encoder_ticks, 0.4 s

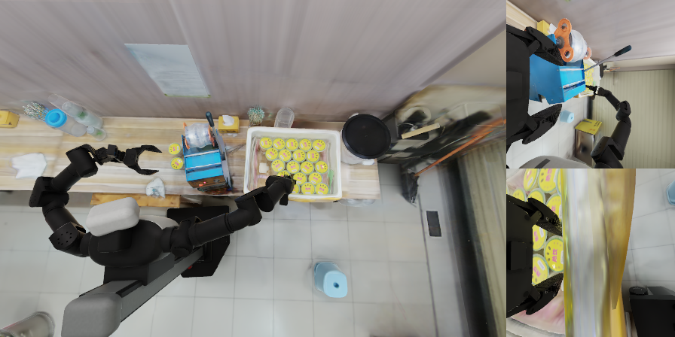R joints 38 -113 25 -67 64 -20 -25, 307 -727 136, 28 -5 -96, 19 98 0, 92. L joints -71 51 -56 -120 73 36 -37, 372 -68 468, -10 -95 -31, -99 10 0, 92. Camera 90 -529 1456, 22 0 -98, -5 -100 -1
2480,757,2327,1280,2777,1817,1766,92,1243,2631,1408,680,2875,2462,1627,92

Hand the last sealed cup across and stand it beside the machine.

2506,757,2292,1296,2740,1782,1793,92,1243,2631,1408,680,2875,2462,1627,92
